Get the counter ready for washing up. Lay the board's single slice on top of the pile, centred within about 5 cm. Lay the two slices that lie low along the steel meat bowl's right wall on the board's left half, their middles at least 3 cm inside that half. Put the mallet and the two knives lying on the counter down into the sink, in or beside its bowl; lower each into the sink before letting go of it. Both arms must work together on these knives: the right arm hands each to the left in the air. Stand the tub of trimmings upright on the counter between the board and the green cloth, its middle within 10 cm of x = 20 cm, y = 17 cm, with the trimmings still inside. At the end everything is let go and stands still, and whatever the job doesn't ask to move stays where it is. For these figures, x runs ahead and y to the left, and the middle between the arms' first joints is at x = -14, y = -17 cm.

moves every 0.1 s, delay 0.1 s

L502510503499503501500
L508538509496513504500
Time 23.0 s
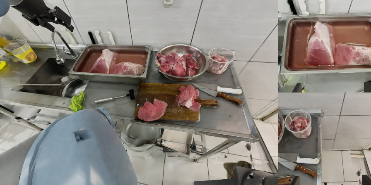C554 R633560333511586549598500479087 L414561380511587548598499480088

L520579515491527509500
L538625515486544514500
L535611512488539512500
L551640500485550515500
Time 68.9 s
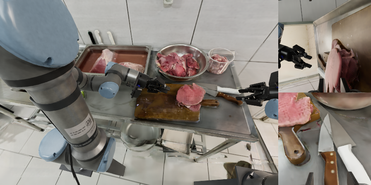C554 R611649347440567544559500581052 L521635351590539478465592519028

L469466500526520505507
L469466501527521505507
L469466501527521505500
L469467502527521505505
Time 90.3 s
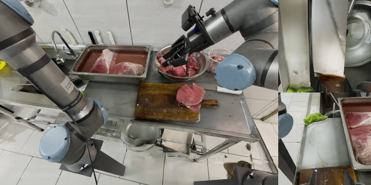C554 R512586351428568514520500598043 L336627393526596491515505599034

L493631521498494504490
L496608516498495504490
L503618512498495504490
L510623507498495504490
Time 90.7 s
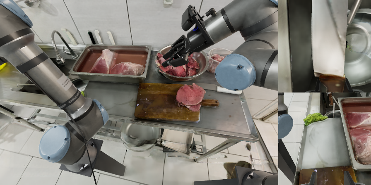C554 R512586351428568514520500598043 L333654398523597491510507599034

L517633502498494505490
L516605499499495504490
L521602495499495504490
L523592491499495503490
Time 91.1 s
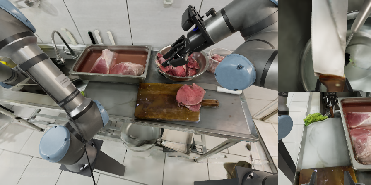C554 R512586351428568514520500598043 L335683400520598490506509599034

L524584489499496503490
L521567490499496502490
L516546492499498502490
L511527494
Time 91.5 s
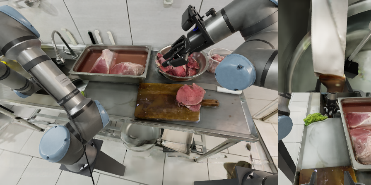C554 R512586351428568514520500598043 L340703398518598491502509600034

L506514496
L504507497
L502504498
L502502499
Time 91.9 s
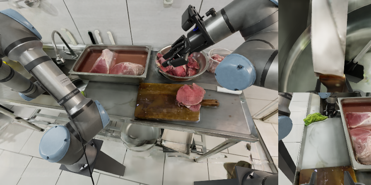C554 R512586351428568514520500598043 L342707397517598490501510600034

L502501499
hold
hold
hold
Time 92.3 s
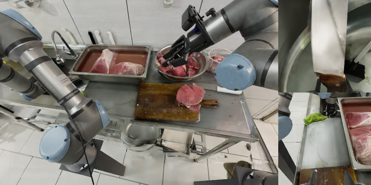C554 R512586351428568514520500598043 L343708397517598490501510600034

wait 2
L499501500
L499503500
L499506500
L499509500
L499511501
L499512501
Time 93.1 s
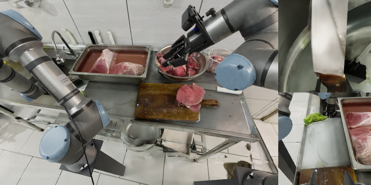C554 R512586351428568514520500598043 L343709396517598490501510599034

L498512501
L498512501
L498510501
L499507501
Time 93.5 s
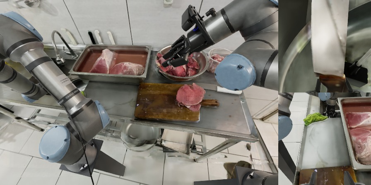C554 R512586351428568514520500598043 L343712397517598490501510600034

L500505500500500500517
L501504499500500499516
L501503498500500499516
L501503498499500499516
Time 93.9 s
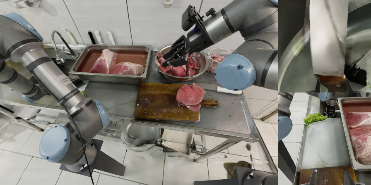C554 R512586351428568514520500598043 L342713397516598491501509600035

L501503498499500499516
hold
hold
hold
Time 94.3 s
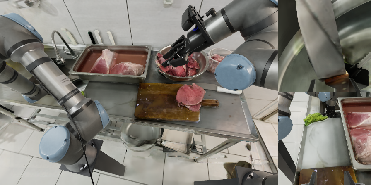C554 R512586351428568514520500598043 L343713397517598490501510599051

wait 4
L498490500
L497480500
L494461500
L492445501
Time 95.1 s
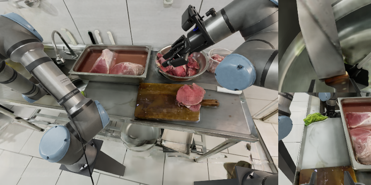C554 R512586351428568514520500598043 L342712397517598490501510599051

L492432500
L493422499
L494415498
L494410497
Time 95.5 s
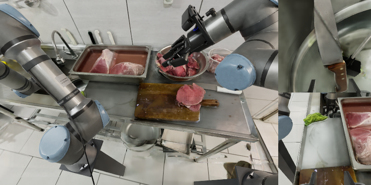C554 R512586351428568514520500598043 L340697397518598490501510599051

L496429498
L496428497
L496425497
L496418497
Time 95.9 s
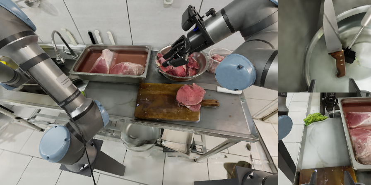C554 R512586351428568514520500598043 L339678396518598490501510599051

L496411497
L497430498
L497428498
L497425497
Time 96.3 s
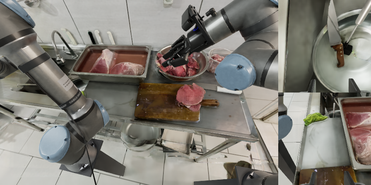C554 R512586351428568514520500598043 L338660395518598490501510599051

L496418497
L496411497
L497430497
L498438498
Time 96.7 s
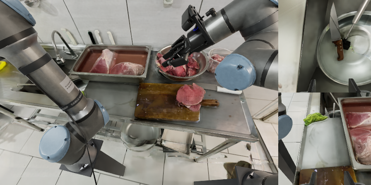C554 R512586351428568514520500598043 L337641395518598490501510599051

L498447498
L499461498
L499473499
L500484499
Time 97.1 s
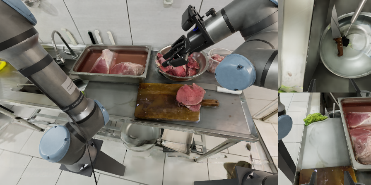C554 R512586351428568514520500598043 L336628394518598490501510599051

L500491500
L500495500
L500497500
hold
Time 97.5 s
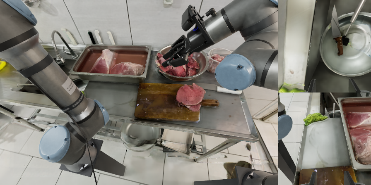C554 R512586351428568514520500598043 L336626394518598490501510599051

hold
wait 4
R504503506501501499500
R517512522504502495500
R538526545507503488500
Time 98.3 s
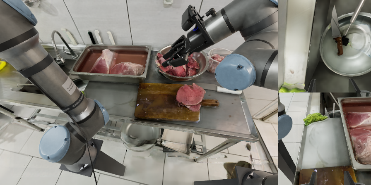C554 R512586351429569515520500598043 L336625394517598490501510599051

R565543570510505480500
R596558589512505471500
R583549574509504475500
R607557578508502470500
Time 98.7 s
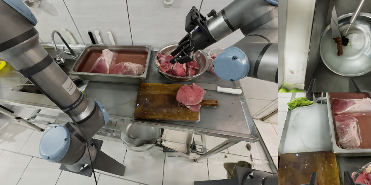C554 R525594365440576523523489597043 L336625394517598490501510599051

R582542556505501478500
R609552560504500472500
R585540544502500479500
R613549547500498473500
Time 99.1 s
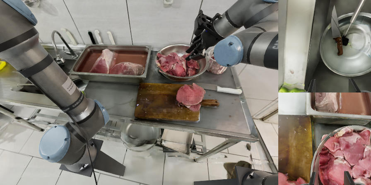C554 R548606381458586528521479596043 L336625394517598490501510599051

R635555544497496469500
R613545533497497474500
R626548527494495472500
R625545518492495474500
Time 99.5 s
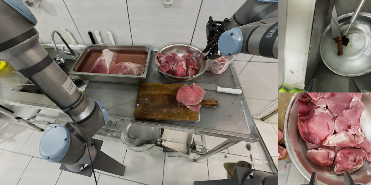C554 R576618392478594527514476596043 L336625394517598490501510599051

R598534512493495480500
R592531507492495482500
R570523503493496487500
R549516501495497491500
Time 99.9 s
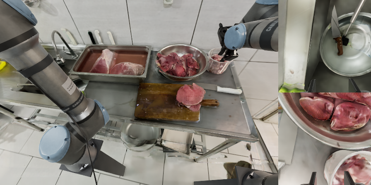C554 R601627395495598521506479598043 L336625394517598490501510599051

R531510500497498494500
R517506500498499497500
R508503500
R504502500
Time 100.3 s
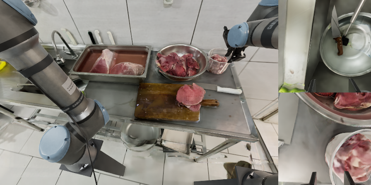C554 R610630395500598518503482598043 L336625394517598490501510599051

R502502500
hold
hold
hold
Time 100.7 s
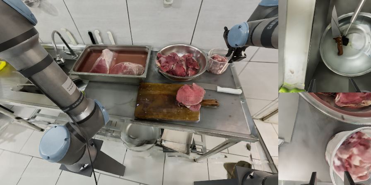C554 R611630395500598517503483598043 L336625394517598490501510599051

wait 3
R499502501500500500494
R499505502500500500494
R499510504500500500488
R498514505500500500488
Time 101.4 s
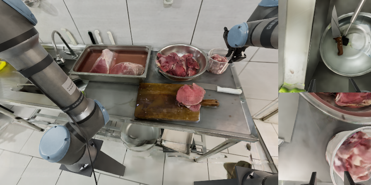C554 R611631395501599517503483599041 L336625394517598490501510599051

R498517506500500500489
R498519506500500500491
R498520505500500500495
R499521504
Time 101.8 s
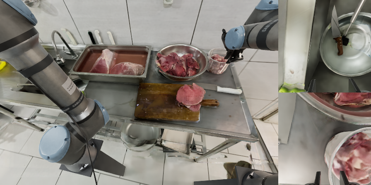C554 R611634397501599517503483598030 L336625394517598490501510599051

R499521503
R499521503
R500518503
R500516502
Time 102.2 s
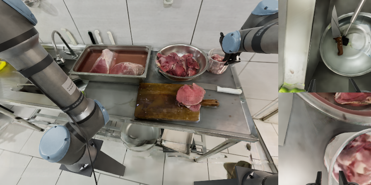C554 R611639398501599517503483598028 L336625394517598490501510599051

R500511501
R500507501
R500505500500500500471
R500503500500500500471
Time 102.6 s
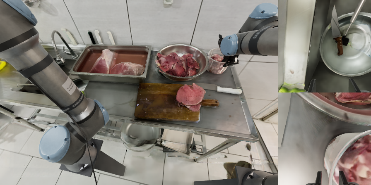C554 R611642398501599517503483598028 L336625394517598490501510599051

R500502499500500500471
hold
R500501499500500500483
R500501500500500500493
